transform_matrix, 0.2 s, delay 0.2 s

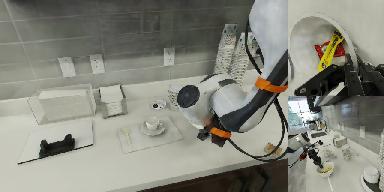R 453 -47 45, 2 -64 -77, -2 77 -64, 11. Camera 219 508 527, 69 -54 -48, -64 -77 -5
matrix: -1.000 -0.017 0.023 0.453 -0.028 0.768 -0.640 -0.047 -0.006 -0.640 -0.768 0.045; gripper: 0.011

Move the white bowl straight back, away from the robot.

matrix: -1.000 -0.020 0.009 0.450 -0.021 0.764 -0.644 -0.047 0.006 -0.645 -0.765 0.066; gripper: 0.010
